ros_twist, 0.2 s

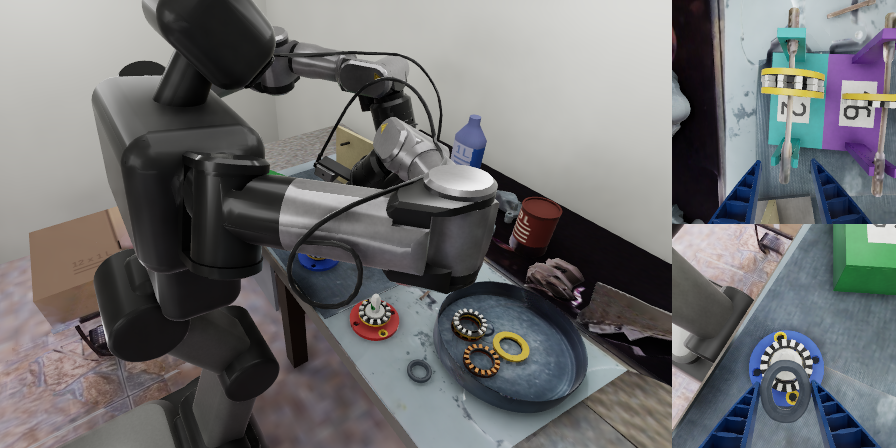R 252 -55 106, -29 50 -82, 86 50 0, 40. L 456 -74 125, 12 -34 -93, -99 -1 -12, 38. Camera -111 -650 659, 42 67 -62, 84 -54 0

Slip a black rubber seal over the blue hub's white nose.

right_twist: {linear: {x: -0.007, y: -0.007, z: -0.008}, angular: {x: 0.00, y: 0.00, z: 0.00}}
right_gripper: {position: 0.039}
left_twist: {linear: {x: 0.001, y: -0.002, z: 0.006}, angular: {x: -0.01, y: -0.01, z: 0.00}}
left_gripper: {position: 0.038}
